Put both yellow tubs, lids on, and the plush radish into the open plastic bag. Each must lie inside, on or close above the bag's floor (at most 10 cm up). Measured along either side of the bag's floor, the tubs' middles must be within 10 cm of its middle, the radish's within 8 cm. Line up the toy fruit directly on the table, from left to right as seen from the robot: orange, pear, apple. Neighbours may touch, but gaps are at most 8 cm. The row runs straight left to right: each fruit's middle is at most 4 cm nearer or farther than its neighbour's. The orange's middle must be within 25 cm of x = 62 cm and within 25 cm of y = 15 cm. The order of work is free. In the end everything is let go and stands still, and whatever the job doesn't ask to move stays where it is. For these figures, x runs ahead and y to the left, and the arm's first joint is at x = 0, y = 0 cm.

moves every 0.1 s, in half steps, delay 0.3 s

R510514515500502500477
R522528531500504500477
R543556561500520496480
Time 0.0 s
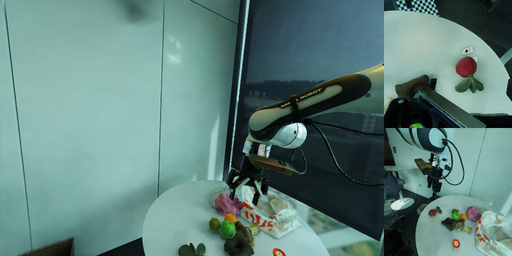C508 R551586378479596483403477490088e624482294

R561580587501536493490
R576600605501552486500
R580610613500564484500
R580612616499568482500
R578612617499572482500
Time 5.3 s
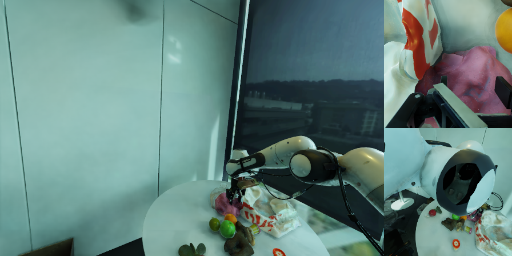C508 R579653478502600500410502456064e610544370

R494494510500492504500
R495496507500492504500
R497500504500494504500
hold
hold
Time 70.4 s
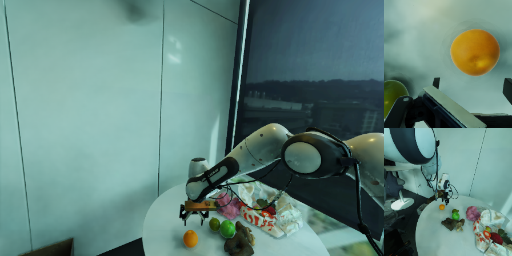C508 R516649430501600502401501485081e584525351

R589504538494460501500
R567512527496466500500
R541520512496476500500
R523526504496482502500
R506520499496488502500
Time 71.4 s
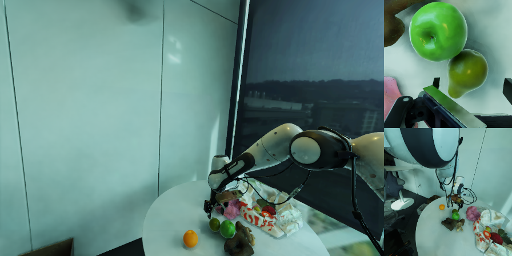C508 R543653445502600500409502458081e596526358

R496498502499494503500
hold
hold
hold
hold
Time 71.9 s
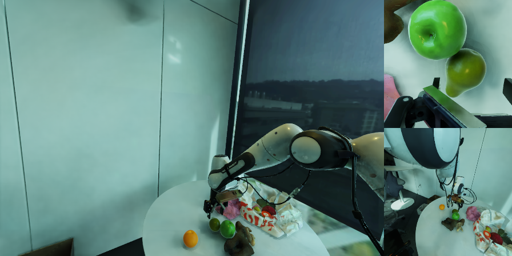C508 R543652445501600500410500456081e597526358

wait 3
R503516501
R504532503
R504550503
R502562504
R502562504
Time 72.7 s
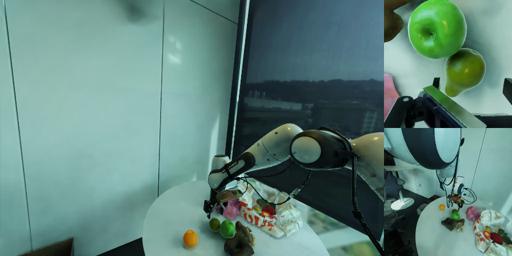C508 R542653445500600499411500455081e597527359

R501556506
R502540508
R502526508
R503514510
R502508508
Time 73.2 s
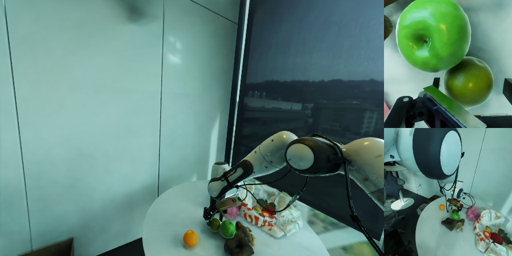C508 R542664444500600499411499455081e596532361

R504504507
R503504505
R505502504
R505502504
R505502504
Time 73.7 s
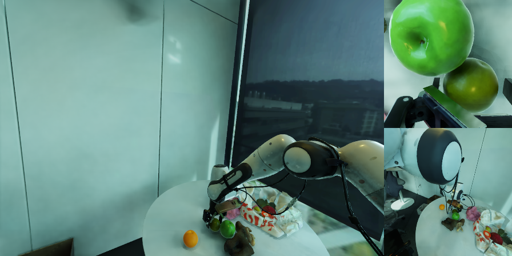C508 R542666445500600499411499455081e595534362

R505502504
R505500504502502499460
R501500502502502499460
R500500500502502499460
R499500498500502500460
R500502496500502500460
R500502496500502500460
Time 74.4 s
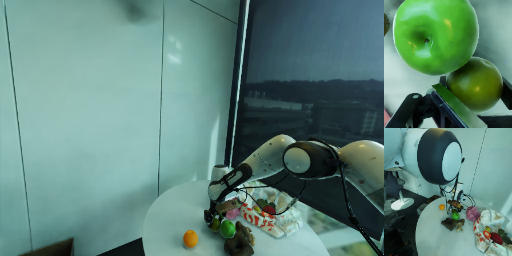C508 R543666446500600500411500455060e595535362

R500502496500502500460
R500502496
R500502496
R500502496
R500502496
R500474496
R500446496
R500402496
R502362495
R507352485
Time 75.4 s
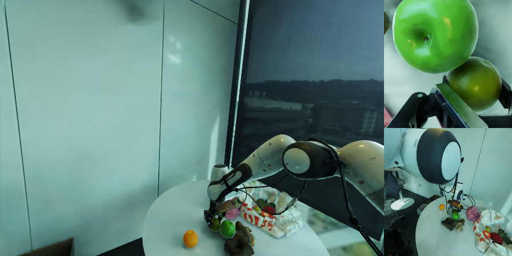C508 R543666446500600500411500455060e595533361

R510358472493502499490
R510402465492502498490
R512442464490500499490
R513474465490500499490
R510490469491500500490
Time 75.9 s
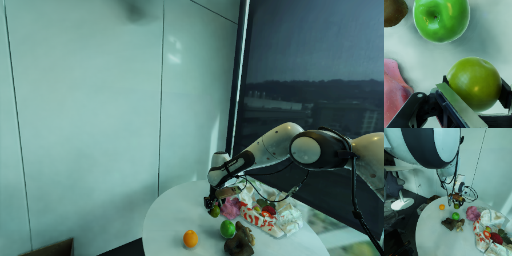C508 R541645450500600504411502455060e597525358

R510492472491502500490
R507488476494502501490
R507484480494500501490
R506482485
R504486491
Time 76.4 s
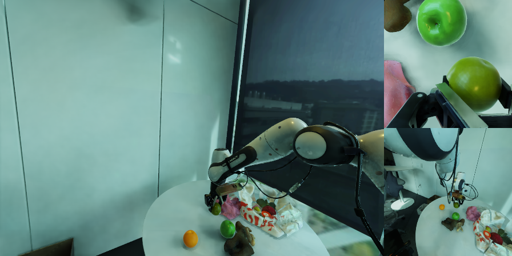C508 R542644447501600502410501455060e598522356

R503492496
hold
R498506501
R498506501
R497506504
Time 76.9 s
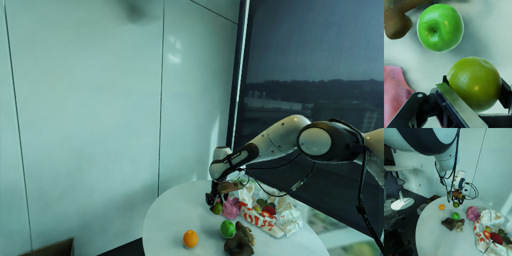C508 R543641445500600500410500456060e599520355

R498504505
R497504506
R497504506
R497504506
R497504506
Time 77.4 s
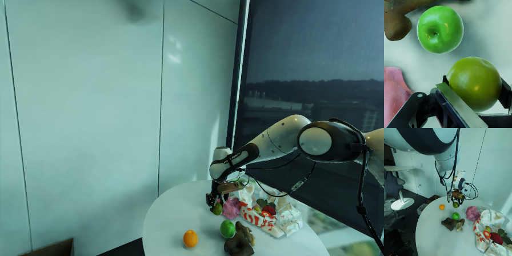C508 R543641445500600499411500455060e599519355

R497504506
R497504506
R497502506
R497502506
R497502506
R498502505
R489500481
R480500459
R464508417
R454516379
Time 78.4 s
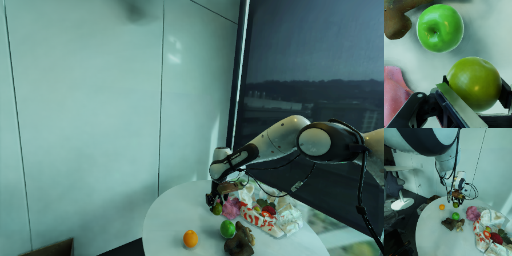C508 R543642445500600499411500455060e598520355

R461550380
R478580393501506497490
R498590430503506496490
R514594463503506496490
R518576488504506495490
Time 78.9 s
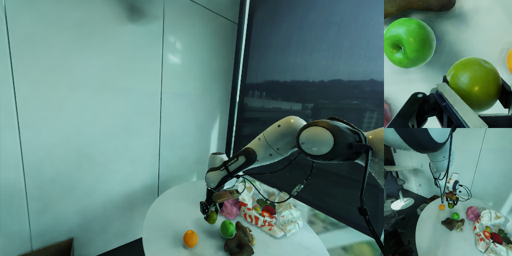C508 R533649430499600498412498453060e595520354

R515560499505506497490
R510538501507504496490
R505522502505504497490
R504510503504504495490
R502504504504504495490
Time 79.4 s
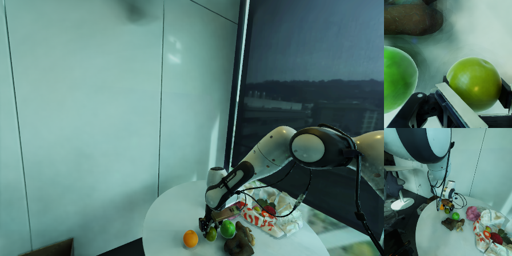C508 R534664426498600498411497454060e593524355

R502502504504504495490
R502502504504504495490
R503502501504504495490
R503502501504504495490
R503502501504504495516
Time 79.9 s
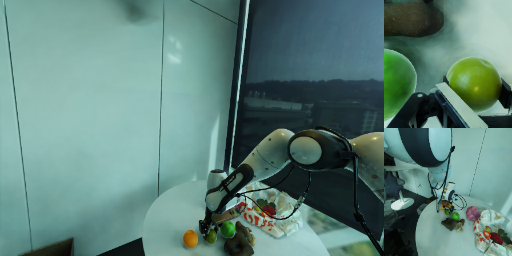C508 R534666426498600498411497454060e592525356

R503500501504504495516
R503500501504502495516
R503500501504502498511
hold
hold
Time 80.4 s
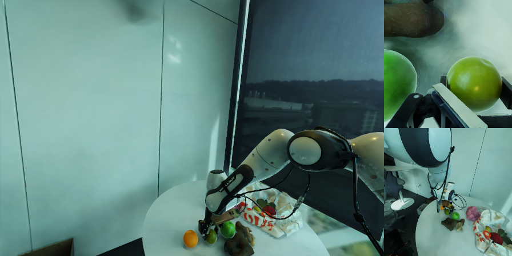C508 R534666426500600499411499455075e592526356

R504500498
R503500496
R503500496
R502500495
R502500495
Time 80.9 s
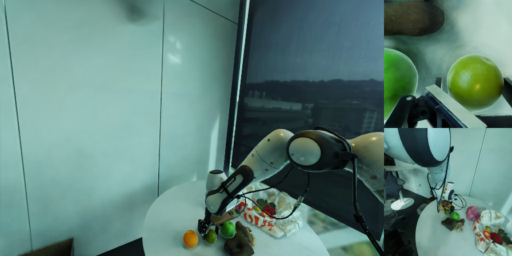C508 R534666426500600500410500456077e591526356

R501498497
hold
hold
hold
hold
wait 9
